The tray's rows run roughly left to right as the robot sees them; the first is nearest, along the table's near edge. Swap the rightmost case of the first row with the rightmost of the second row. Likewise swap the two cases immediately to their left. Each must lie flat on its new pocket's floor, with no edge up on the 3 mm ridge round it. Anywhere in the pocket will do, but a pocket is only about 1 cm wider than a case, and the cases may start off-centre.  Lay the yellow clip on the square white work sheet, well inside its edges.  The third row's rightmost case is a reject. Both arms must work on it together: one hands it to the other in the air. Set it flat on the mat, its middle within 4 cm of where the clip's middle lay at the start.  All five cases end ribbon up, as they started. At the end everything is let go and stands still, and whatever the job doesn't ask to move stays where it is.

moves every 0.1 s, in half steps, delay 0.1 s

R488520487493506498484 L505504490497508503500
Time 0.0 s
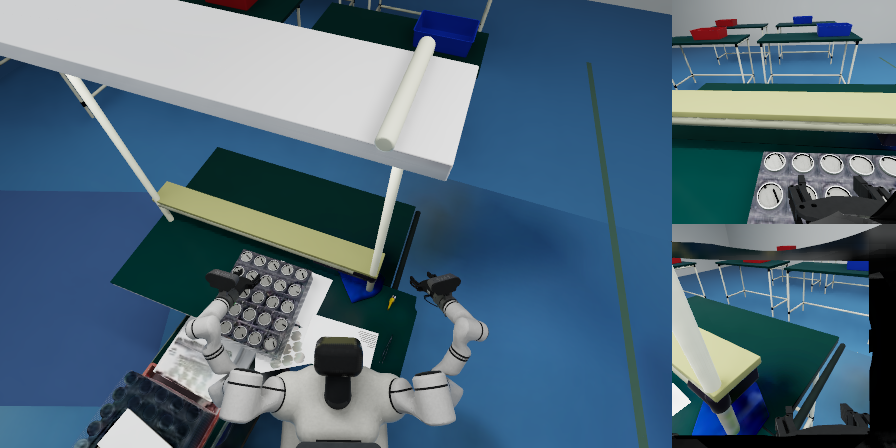C557 R587798392477560577596502528062e587785296 L428797393520559579596503474062e430785295

R476542474487512498484 L509506481495518506500
R466556464481512499490 L511508474494524508500
R466556462480514497500e477510471 L510508470492524509500
R473544471484512496500e493506469 L507508475493520506500
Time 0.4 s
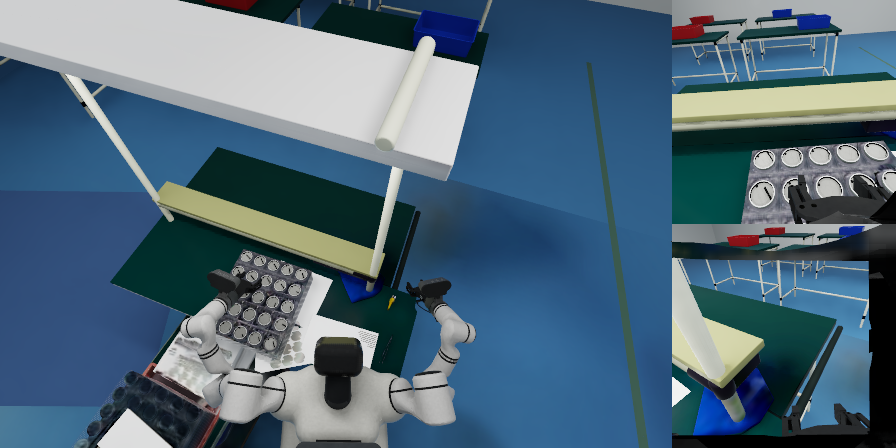C557 R582806387483567572598503520047e581787294 L430798389528562573592506461062e426783295

R481544472486512496500 L509510472492524509500
R476550469484514496500 L513512465491530511500
R467550466483512499500e478506482 L516510462491532511500
R472544469485512498500e492502481 L516510462491532511500
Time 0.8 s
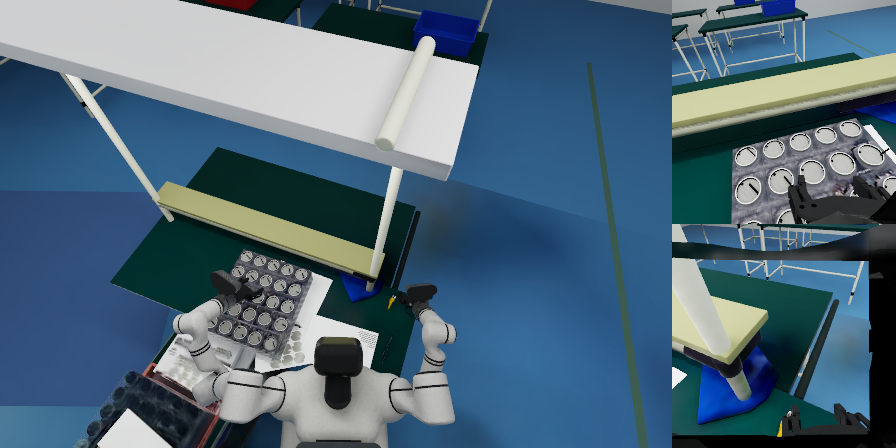C557 R576816380491576565599502511046e576788289 L433801382537568563582509443062e419779296

R486536475488510495500 L516510462491534511500
R483532478489510497500 L516508464491534511500
R482530480489508499500 L516508464491534511500
R484528482491506498500e510500493 L516510464491534511500
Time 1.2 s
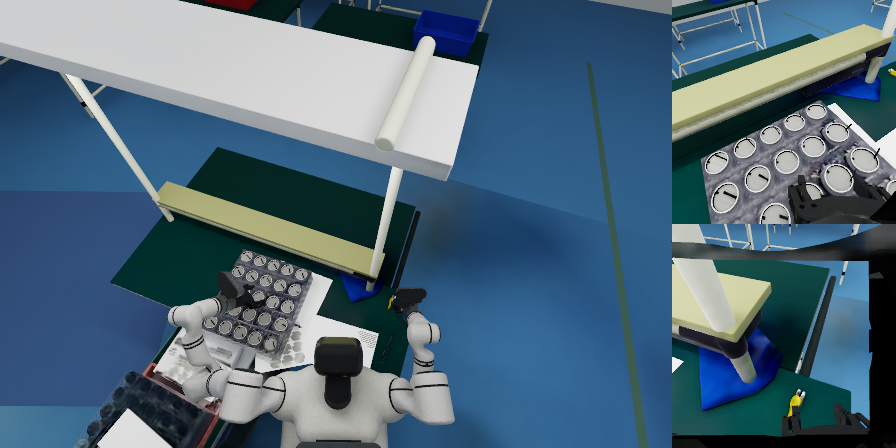C557 R572823375498581558600501503046e574789287 L437803374545576548564510424062e413775298

R491522484493506498500e519498494 L516510462491534511500e469470507
R499516490495504497500 L516508462491532511500e468468505
R503508495 L511508466491532513500
Re530494504 L513508465491534513500
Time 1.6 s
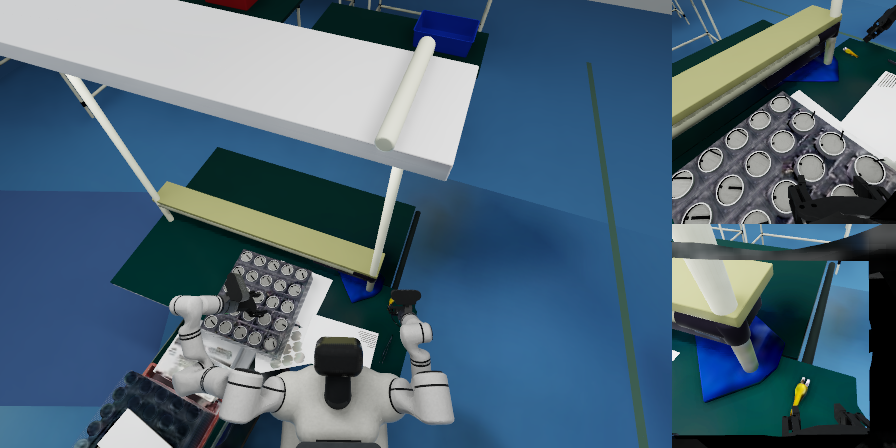C557 R570827373500584555600500500046e576789286 L441806366548582530542508410062e408769300

Re543492504 L515508464493534511500
R504500501 L515508464492530509500e478470511
L508504479493518506500e477470500
Re533490507 L502500487498514507500
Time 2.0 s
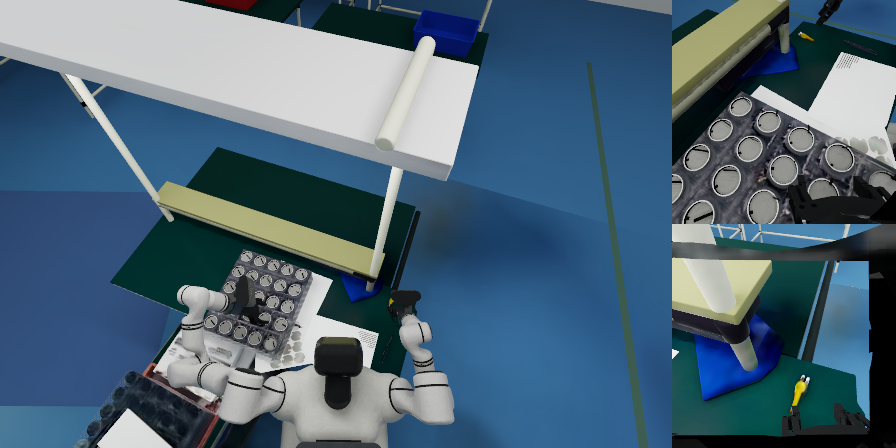C557 R570827372500584554600500499046e581788287 L444808359547587514520504402062e406765304

Re548486509 L506504484496518507500
R506500500 L509504483495518506500
L507502488497512503500e486478502
Re542484508 L503502491499508502500e482476495
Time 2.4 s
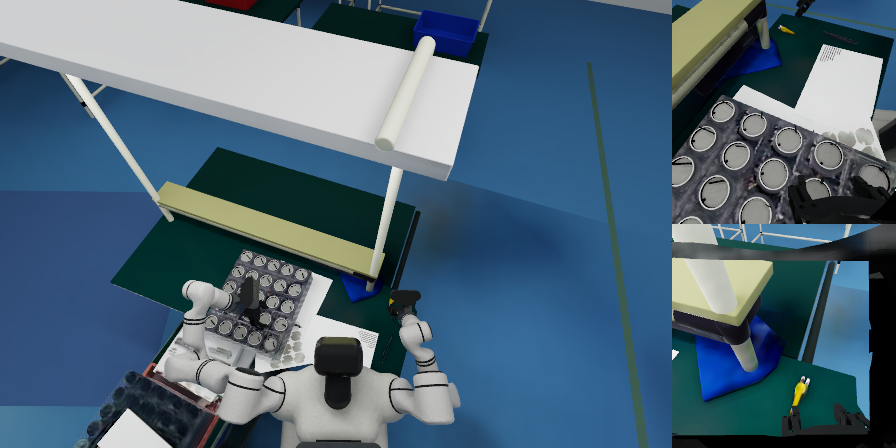C557 R570827373500584555600500500046e585786287 L446809355545589506509502400062e404762306

Re553480511 L498500494499506502500
R504500501 L501502489497508503500
L503502489497510503500
Re541480511 L503502489497510505500
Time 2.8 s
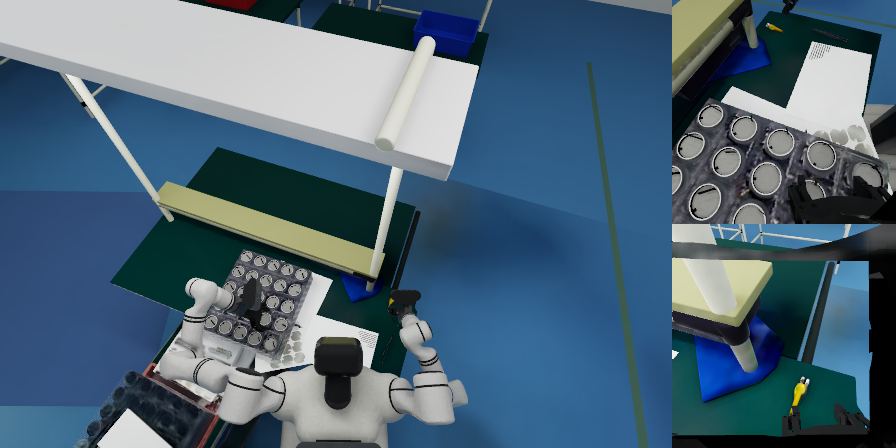C557 R570827373500584555600500500046e590784288 L446810353544590502503501400062e402759306

Re548478513 L502500493499506502500e488480501
R506500500 Le486482496
L497498503
hold
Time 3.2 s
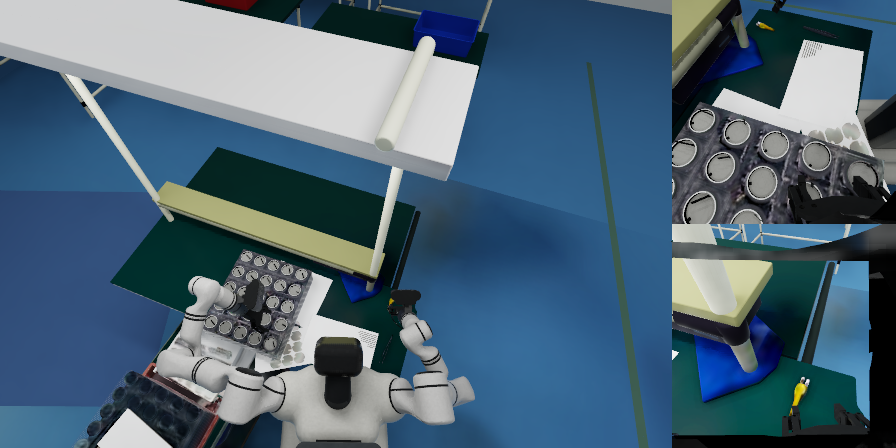C557 R570827373500584555600500500046e594783289 L447810352542591500499500400062e401757306

hold
hold
hold
hold
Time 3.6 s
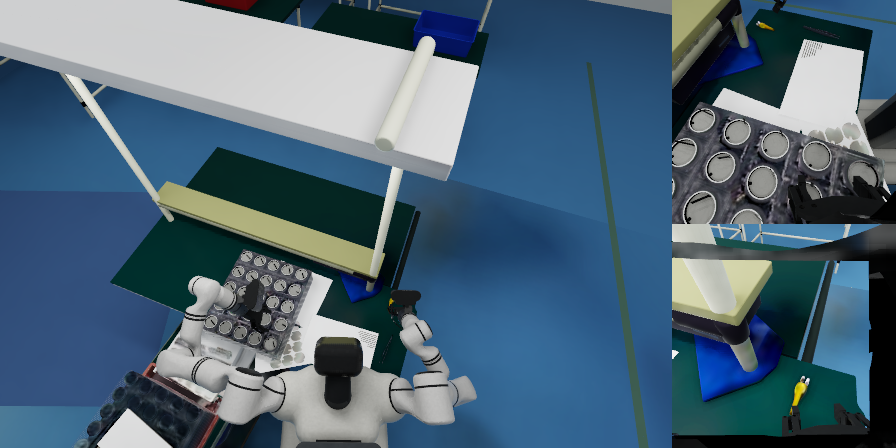C557 R570827373500584554600500499046e595782289 L447810352542591500499500400062e401757306

hold
hold
R498508513500508500500 L519510501
R496514528500516500500 L540522501
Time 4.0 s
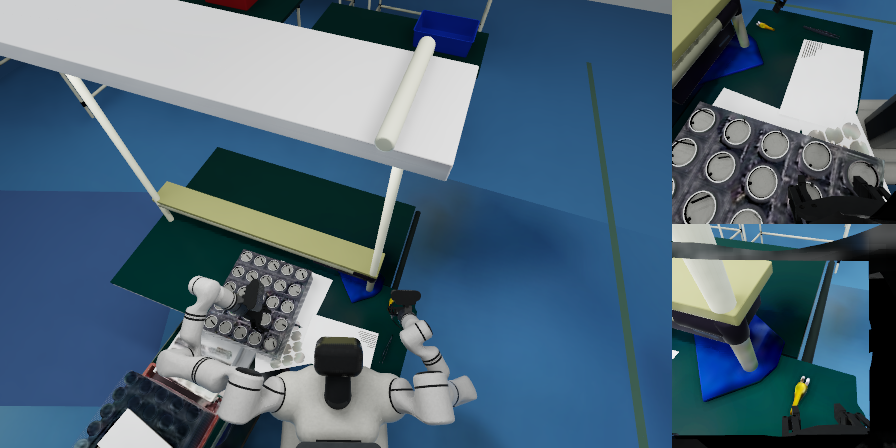C557 R570827373501584554600500498046e595782291 L447810352542591500500500400062e401757306

R489520541500520500500e481500549 L557532502
R488522543500522500500e487494556 L557534502
R493514540501516498500 L549528502
R493516531502514499500 L528522502
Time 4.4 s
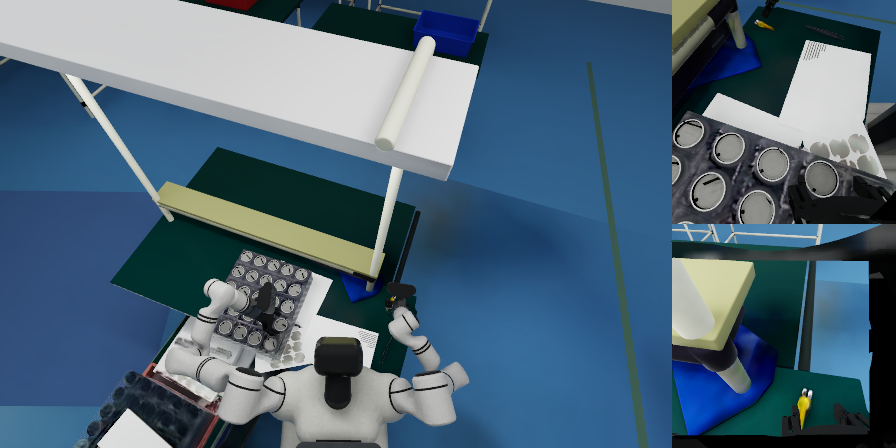C557 R569832381509584553598500483046e591782299 L457817352542591499500499400062e405762307

R491520526501512502500e494492531 L511518503
R492520521500510500500e506486534 L502518501
R499510519501506498500 L502514499
R498510509 L502510499
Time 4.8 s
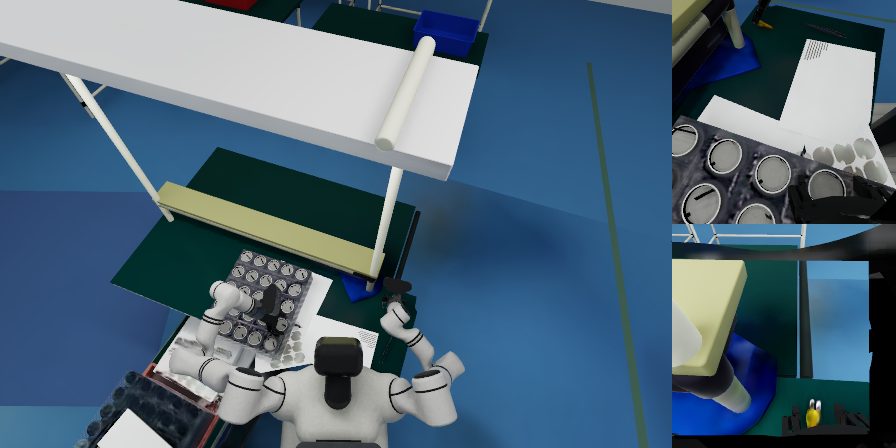C557 R568836385514584552597500474046e590781305 L459820353542591500500500400062e407764307

R499514502e518488511 L502506499
R499516498e527482513 L502506499
R507510502 L500506500
R502506501 L500504500
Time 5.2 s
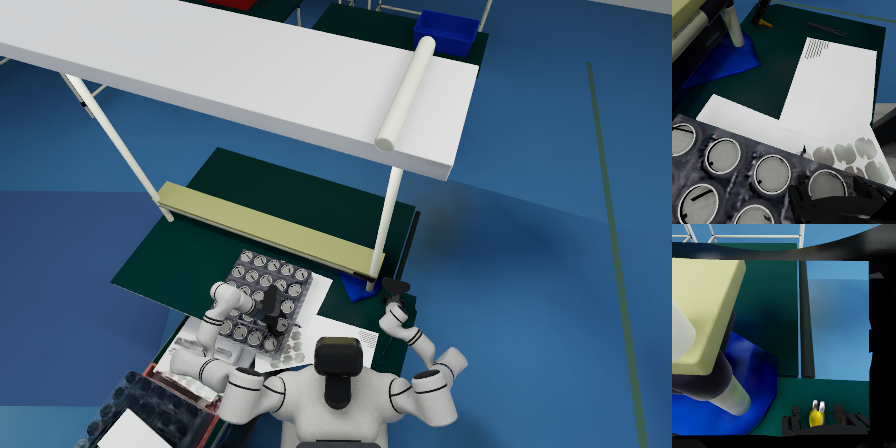C557 R567839386514584552596500473046e593778307 L459821353542591500500500400062e407765307

R500508500e519484515
R502510499e524478518
R506504505
R503502503500500500460 L502502499500502500475
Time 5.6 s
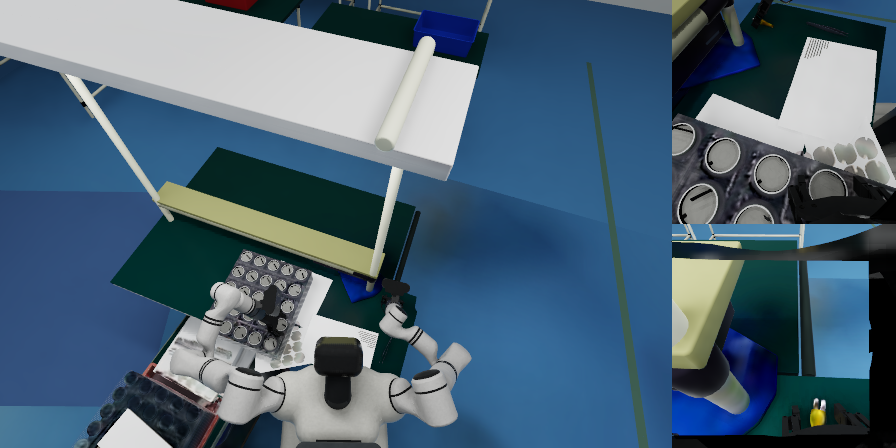C557 R568841386514584552596500473046e595776309 L459822353542591500500500400062e407765307

R500502500500500500460 L500500500500502500475
R500500500500500500468 L501500502500500500485
R500500500500500500484e506494505 L501498502500500500491
R500500500500500500484 L501498502500500500491
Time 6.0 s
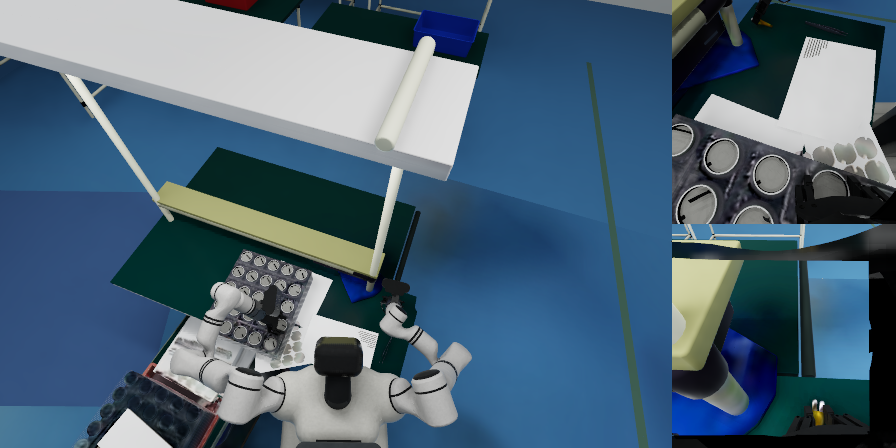C557 R567841386514584552596500473016e596776309 L459822352542591499499500400047e407765307

R502498499500500500484 L500500500500500500491
R500500500
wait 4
R500500500500500500514
R500500500500500500510
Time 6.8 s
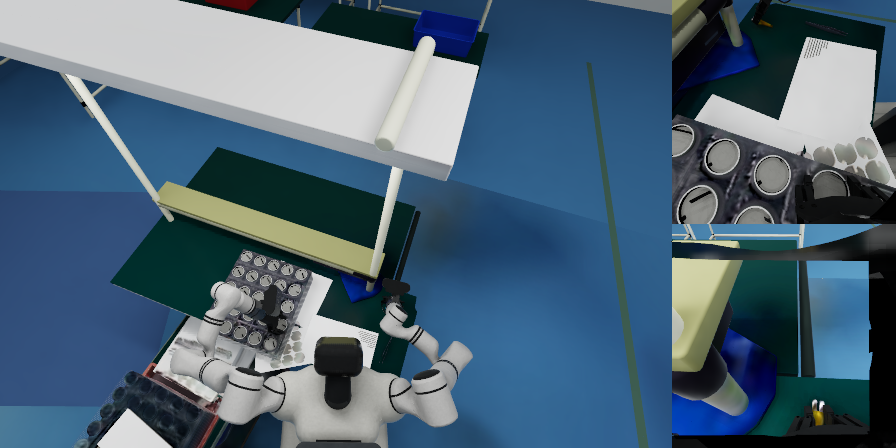C557 R568841386514584552596500473017e596775310 L459822353542591499499500400047e407765307

R500500500500500500508
hold
hold
hold
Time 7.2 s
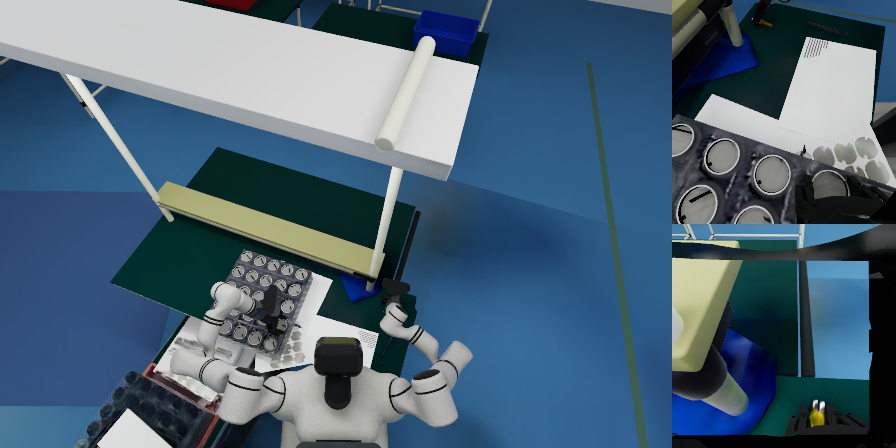C557 R568841386514584552596500473026e596775310 L459822353542591499499500400047e407765307

R500502500
R500504500
R500502500500500500474
R500502500500500500474e509488510
R500502500500500500484e509488510
R500500500499498498484
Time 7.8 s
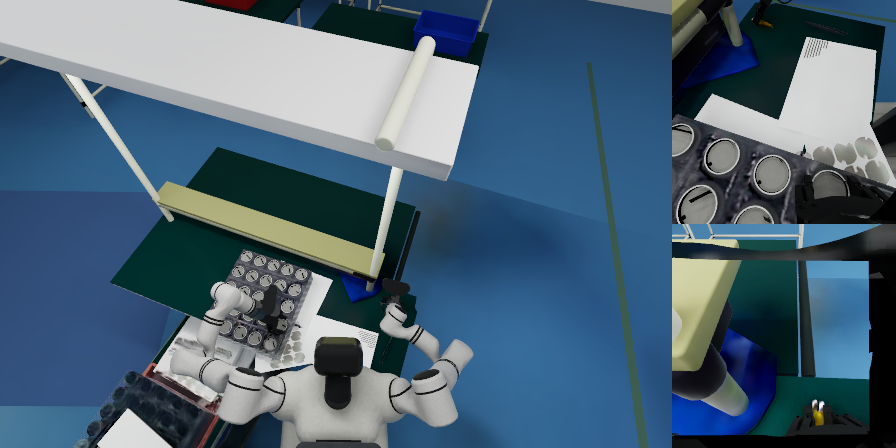C557 R568841386514584552596500473017e597774310 L459822353542591499499500400047e407765307

R500500500500500500484
hold
hold
hold
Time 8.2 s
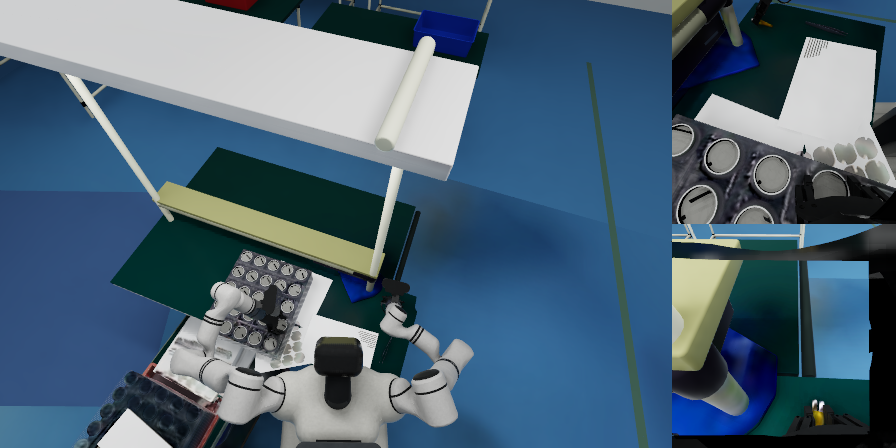C557 R568841386514584552596500473016e597774311 L459822353542591499499500400047e407765307

hold
hold
hold
R499474498 L500474500
R499448498 L500448500
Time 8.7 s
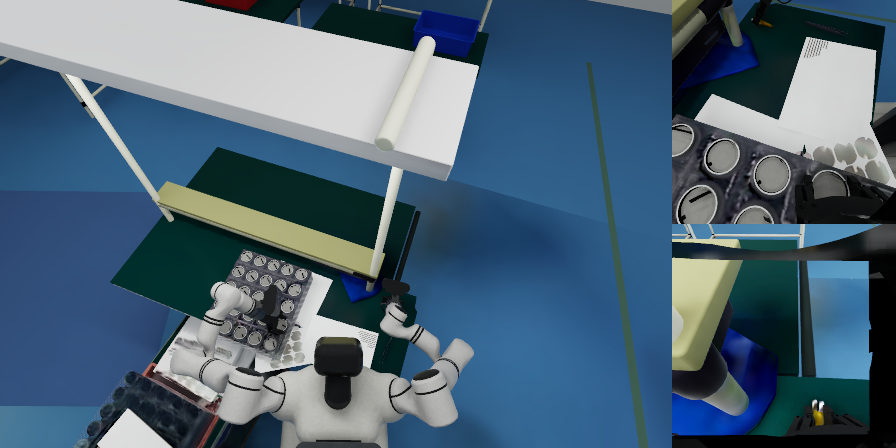C557 R567841386514584552596500473016e598773311 L459821352542591499499499400047e407764307

R486446489499488498490 L479442494
R474462474496476499490e526468517 L456448484
R482480480496484499490e523472516 L463470486
R479490479498480499490 L459490483
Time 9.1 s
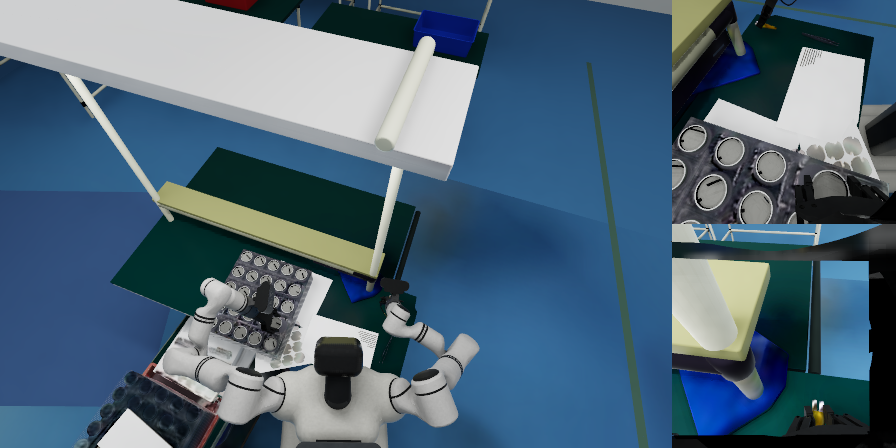C557 R564832383509585551598500483016e601769314 L455811351543590499499500400047e403760307

R460496462494468500490 L445498477
R455498453492466500490 L440502474
R457498454494466500490 L445502477e473476458
R455498455492466500490 L452500479e477474463
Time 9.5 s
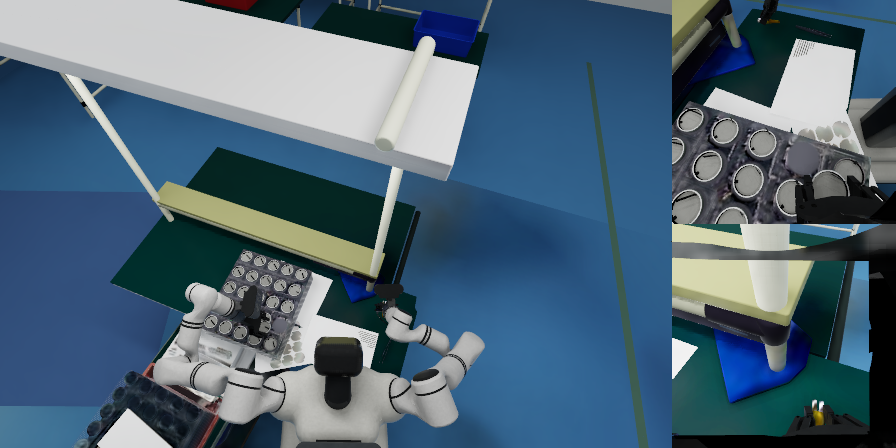C557 R556831375498587549600499505016e604766314 L445810346543590499498500400047e399757301

R455498455491466498490 L455500482
R452496456494464500490 L463498486
R452496456494464500490 L466500485
R454498457498466501490 L474500489
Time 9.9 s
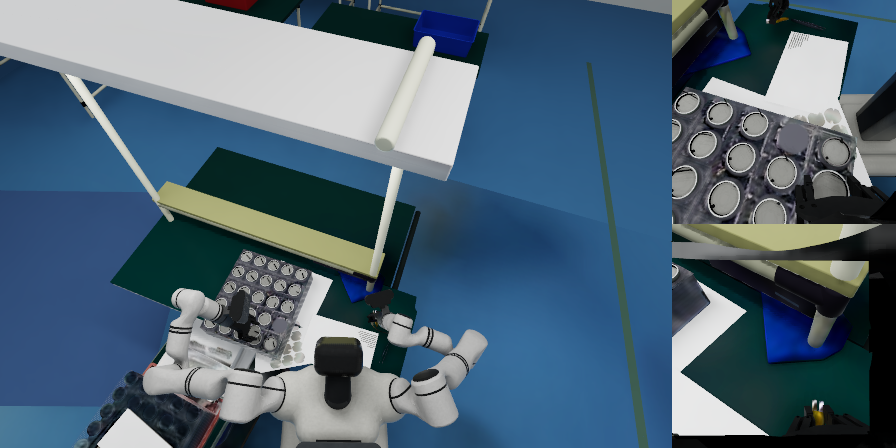C557 R546831365487590541595499531016e606764315 L437810343542591499499500400047e396754295

R452496456504464505490 L481500491
R453498455504464507490e511510474 L491498497e491484490
R456500457506466505490e509512474 L496498499e491484492
R451500454506468507490 L496498501
